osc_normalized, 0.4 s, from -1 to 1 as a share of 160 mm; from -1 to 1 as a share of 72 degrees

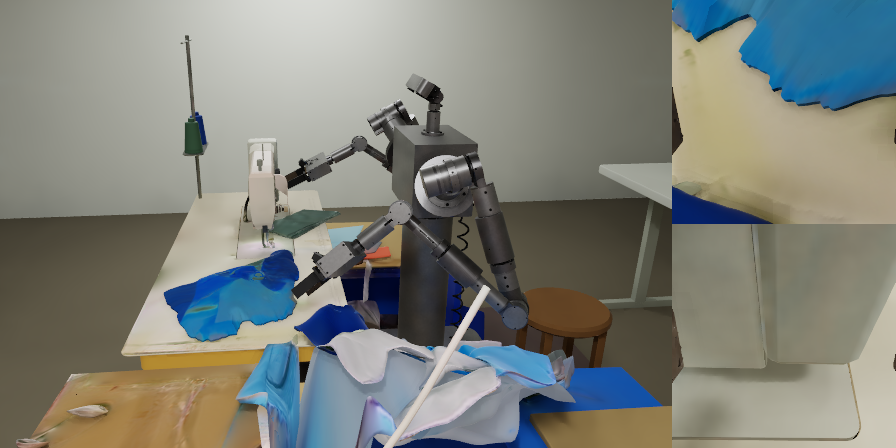R 376 -412 346, 89 1 -45, 1 -100 1, 78. L 369 429 313, 77 -3 -64, -34 -86 -37, 78. Camera 429 1714 951, -10 -93 -34, -99 11 0

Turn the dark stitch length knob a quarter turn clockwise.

[-0.034, 0.240, 0.208, -0.001, -0.210, 0.000, -0.87, 0.000, 0.000, 0.000, 0.000, 0.000, 0.000, -1.00]
